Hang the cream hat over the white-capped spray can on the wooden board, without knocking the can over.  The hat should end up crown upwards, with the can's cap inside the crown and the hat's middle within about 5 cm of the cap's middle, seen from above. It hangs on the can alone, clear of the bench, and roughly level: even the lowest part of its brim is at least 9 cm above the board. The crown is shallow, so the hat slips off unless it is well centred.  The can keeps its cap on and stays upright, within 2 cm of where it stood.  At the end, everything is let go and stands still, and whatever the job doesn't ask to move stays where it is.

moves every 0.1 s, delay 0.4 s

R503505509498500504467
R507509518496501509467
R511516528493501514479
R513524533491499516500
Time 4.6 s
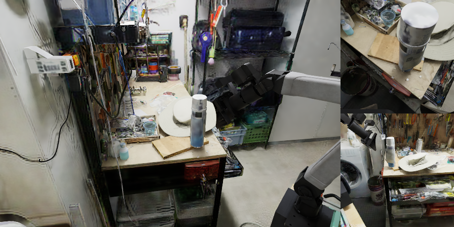C527 R549597417450570551570499571073

R506522525492496515505
R501523525492494516500
R500524527491494518500
R500523523492494516500
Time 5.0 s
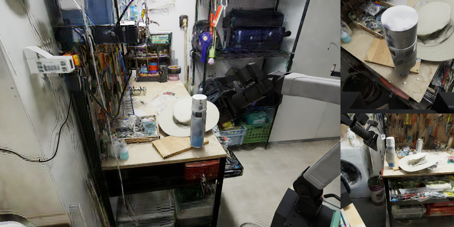C527 R555599425445566551574511566042

R504525526491496517500
R503524526491495518500
R501521523492495517500
R504523526491497518500
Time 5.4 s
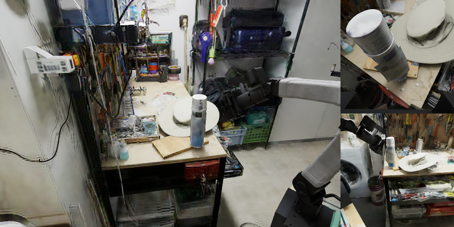C527 R557603434436560547572525565040

R504522526490497520500
R503519523491497518500
R506520526491498518500
R505516529492498520500
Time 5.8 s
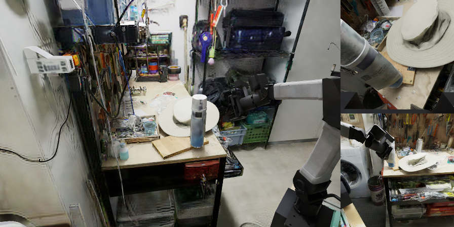C527 R561610445426552543566542562040

R504510529494498518500
R507511532493499519500
R507511533493499520500
R506510529494499518500
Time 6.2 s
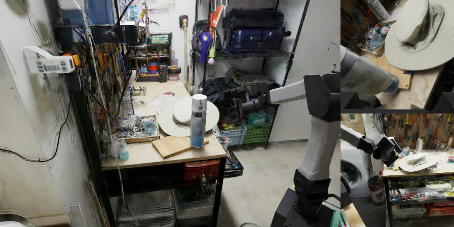C527 R564618453418543538557559557040

R507514530492499518500
R507514531491499520500
R506512529493499518500
R507514528493499518500
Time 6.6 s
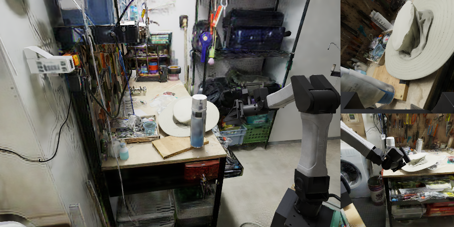C527 R567623465412531537547572551040

R507512525493499517500
R506510526494499515500
R506508519494499512500
R505507515495499511500
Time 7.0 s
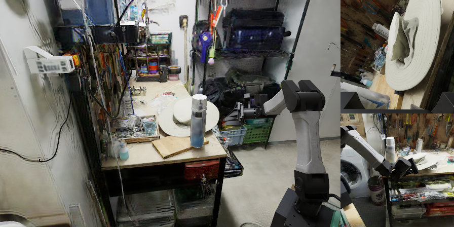C527 R569629474409519536534583544040

R503507512495499509500
R503509510495500508500
R503511507495500507500
R504511506495500506500
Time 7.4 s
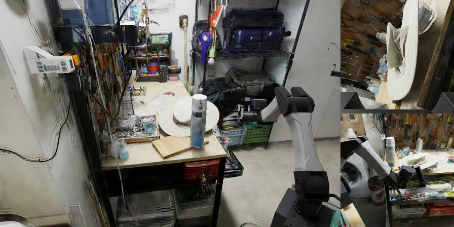C527 R570632482407509536524588540040

R504511505496500505500
R504512505495500505500
R503513505495500505500
R503514504495500504500
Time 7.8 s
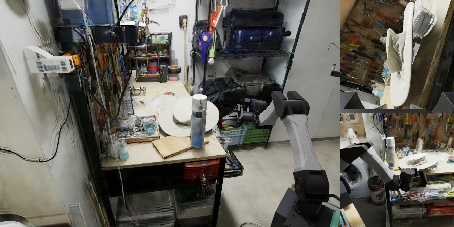C527 R570632485407503535518591539040

R503513501495500503500
R503512500496500502500
R503511499497500501500
R503511499
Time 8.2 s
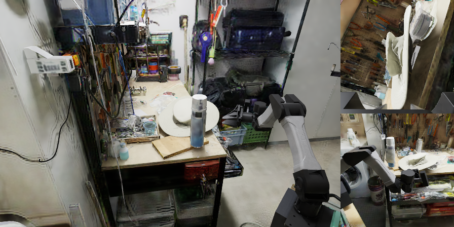C527 R570633487407500536514591538040

R503513499497500500500
R503513499496500500500
R503512499497500500500
R503509499
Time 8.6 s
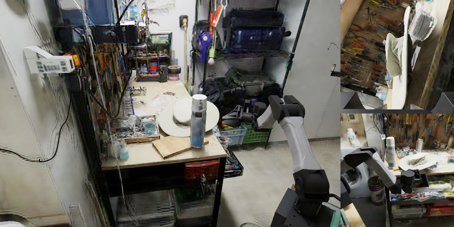C527 R570633488407499536513592537040

R501505499
hold
hold
hold
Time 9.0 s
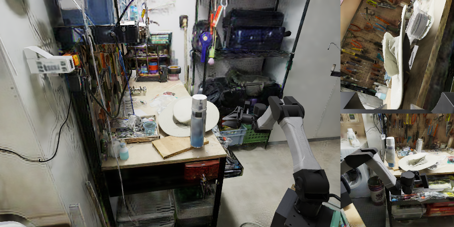C527 R571636488407499536513593535040

R486499506
R475499512499500499500
R476499513
R471502511
R472506509497500499500
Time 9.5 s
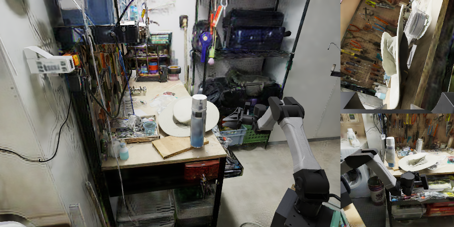C527 R571636488407500536513593535040

R476508510497502499500
R479507510497502499500
R482506509498502499500
R484504508
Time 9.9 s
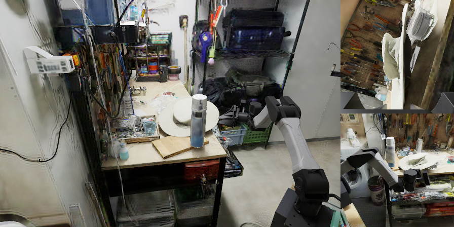C527 R565634491406500534513593536040

R487504506
R488504505
R488504505
R487504506
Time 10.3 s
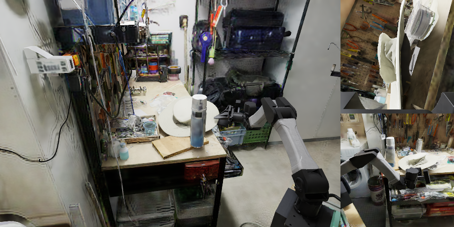C527 R559635493406501534513593534040

R487504505499502499500
R489504504
R491504503
R494503503
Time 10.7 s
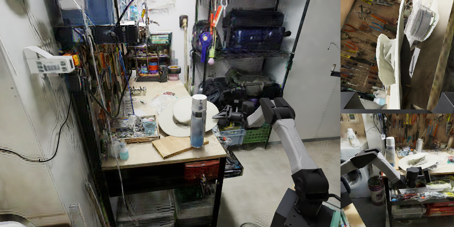C527 R557635494406501534513593533040

R495503503
R495503502
R495503502
R495502501
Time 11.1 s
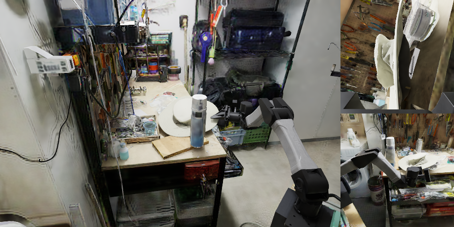C527 R555636495406502535514594532040

R496502501
R497501500
hold
hold
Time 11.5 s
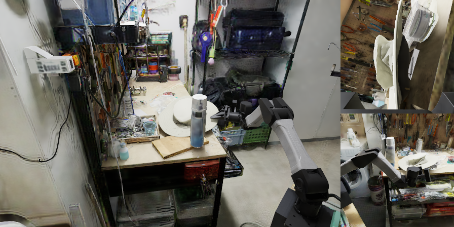C527 R555636495407502536514594532040

hold
hold
R501500500500500500461
R501500500500500500461
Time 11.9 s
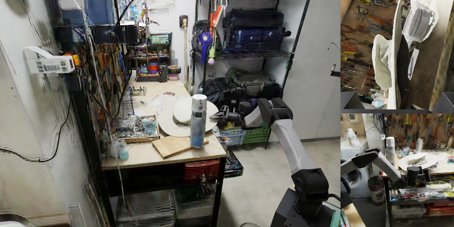C527 R554636495407502536515594532040

R501500500500500500474
R501500500500500500493
R501499500501499500493
R501499500501499500493
R501491500
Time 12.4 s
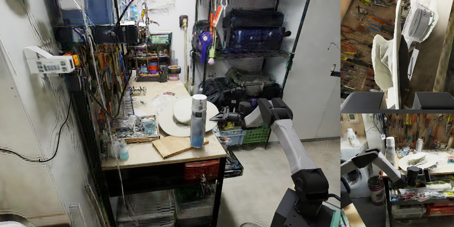C527 R554637495407503536515594532007

R501483500
R500468502
R499453505
R498431504498501502493
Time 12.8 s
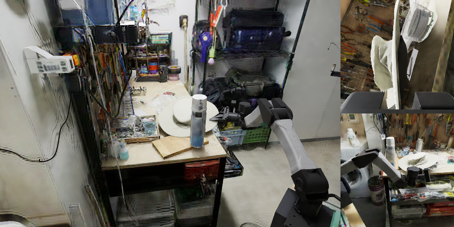C527 R554637495407503536515594532007

R498410502495502504493
R498417501497502504493
R497410498496503506493
R496410496493503507493
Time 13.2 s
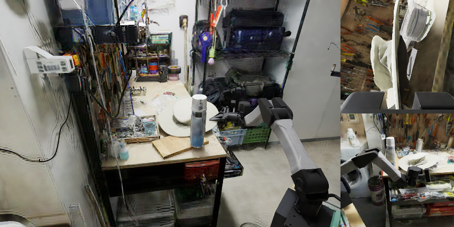C527 R554636496407505536515595528007

R497430495492502506493
R496424493491502506493
R495417491490503507493
R495427491493502506493
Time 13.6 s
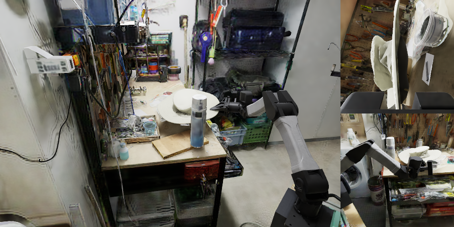C527 R554616497408504538513597520007

R495416487494503507493
R496431488498502505493
R496424484494502506493
R497418476492502507493
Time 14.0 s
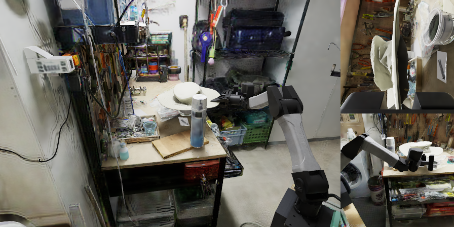C527 R553604496409506540509599506007

R497429478494502506493
R498421471495502507493
R500426458494502507493
R503431445492503507493
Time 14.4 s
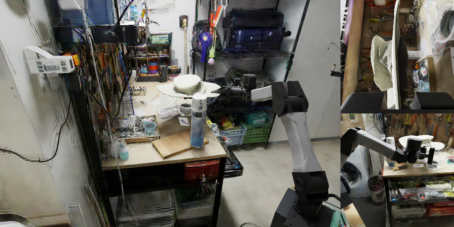C527 R553591494410506542505600497007

R504444439494502505493
R504453442498501504493
R505463446
R505475448
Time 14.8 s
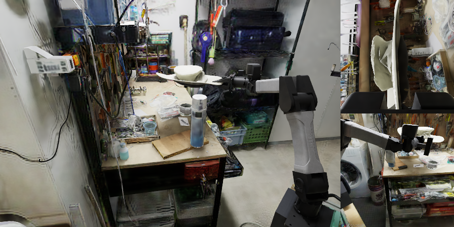C527 R553574485411505545500599490007

R506481448
R507482447
R508482446503500502493
R508482447504500502493
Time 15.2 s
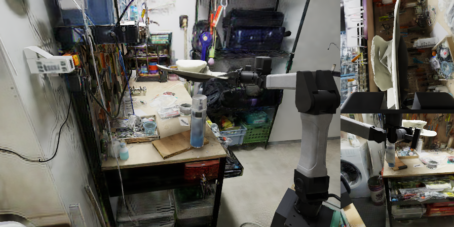C527 R555565469411504545498599487007

R507483451504499502493
R507484460504499502493
R507486466504499502493
R507489471503500502493
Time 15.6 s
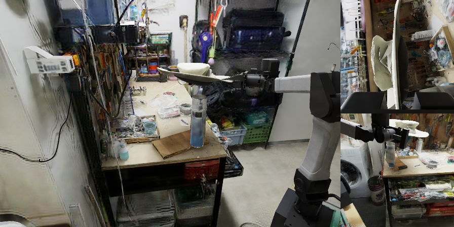C527 R556565456411505545498599484007

R506490473
R505489475
R505488478503499501493
R505489480
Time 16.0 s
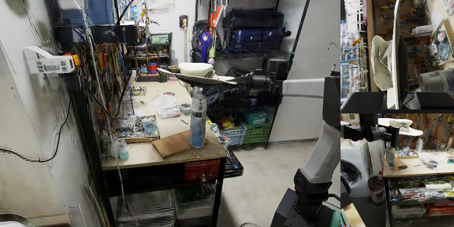C527 R557564446411504545498599486007

R505491480
R505492479
R504493479
R504492482
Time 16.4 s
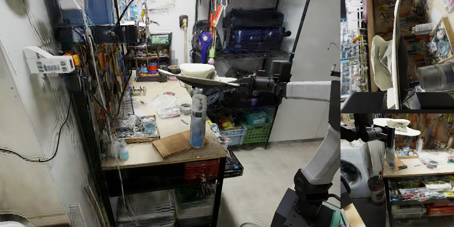C527 R558563442411504545498599487007

R503492485503499501493
R503492488503500501493
R503492489
R503492489
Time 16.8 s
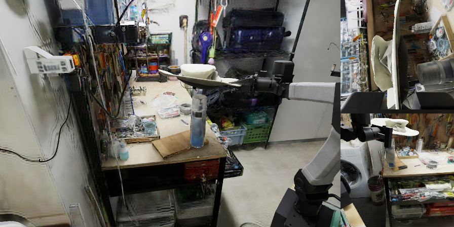C527 R558563439411504545498599486007

R503491489503500501493
R502492490503500501493
R501494494
R501498498
hold
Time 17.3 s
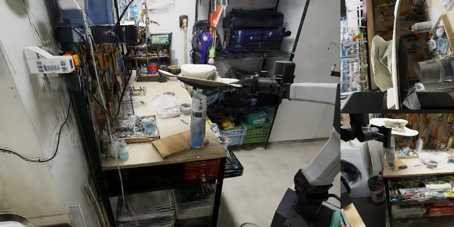C527 R559563437411504545498599487007

hold
hold
hold
hold
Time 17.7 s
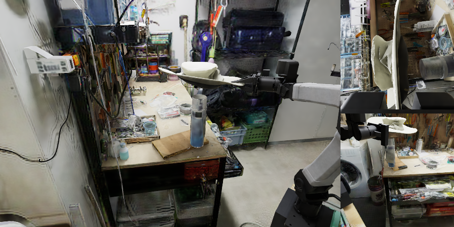C527 R559561435411503545497599488007

hold
R499502501
R499502501
R499502501
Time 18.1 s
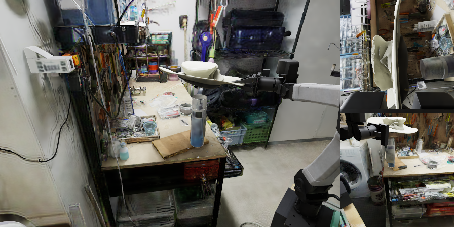C527 R559561435411502545497599489007

R500502501
hold
R500511498498500499493
R501520495497500499493
R501533494496500498493
R501536493498500497493
R501522494
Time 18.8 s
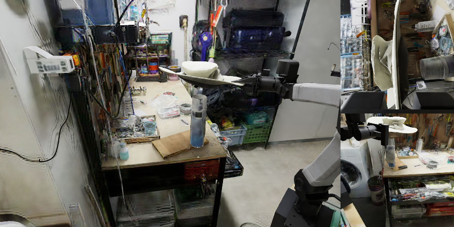C527 R559561435411502545497599489007

R501517496505500498493
R500513498507500499493
R500516499506500499493
R500514500505500499493
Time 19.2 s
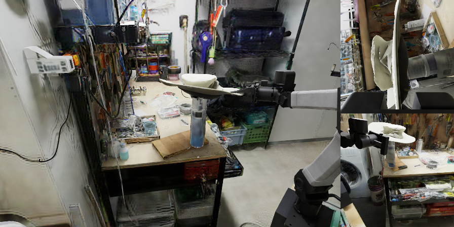C527 R559574434411508544498598478007

R500512501505500499493
R500509500505500499493
R500507500505500499493
R500506500505500499493
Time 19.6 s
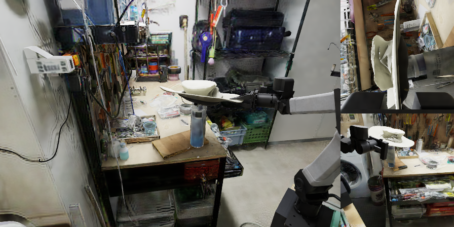C527 R559579433411508544499598480007

R500506501504500499493
R500507501504500499493
R500506501503500499493
R500505500503500499493
